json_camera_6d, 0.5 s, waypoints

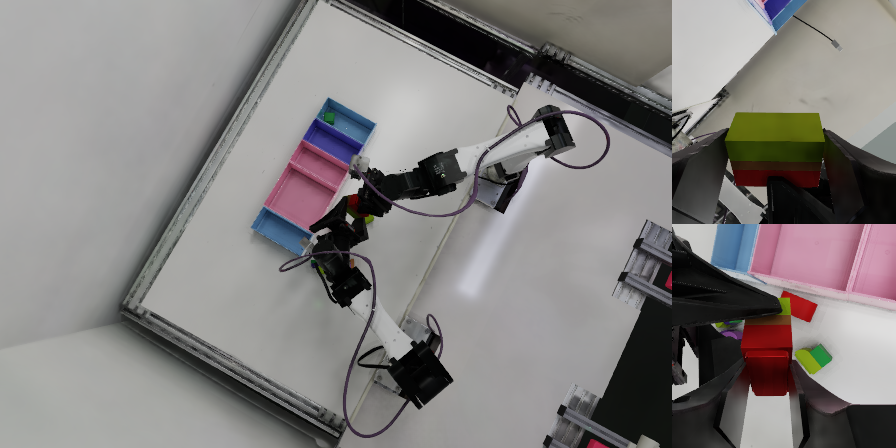R 66 -52 1132, -76 11 64, 25 -86 45, 31. L 38 -37 1159, 3 -80 60, -60 -49 -63, 73. Camera 1336, 0 -12 -99
{"right": {"position": [0.066, -0.052, 1.132], "rotation": [-0.598, -0.498, -0.628, 0.248, -0.860, 0.446], "gripper": 0.031}, "left": {"position": [0.038, -0.037, 1.159], "rotation": [-0.798, 0.342, 0.496, -0.602, -0.494, -0.628], "gripper": 0.073}}

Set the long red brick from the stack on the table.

{"right": {"position": [0.088, -0.056, 1.116], "rotation": [-0.599, -0.496, -0.629, 0.246, -0.861, 0.444], "gripper": 0.020}, "left": {"position": [0.039, -0.038, 1.159], "rotation": [-0.798, 0.341, 0.496, -0.601, -0.494, -0.628], "gripper": 0.052}}
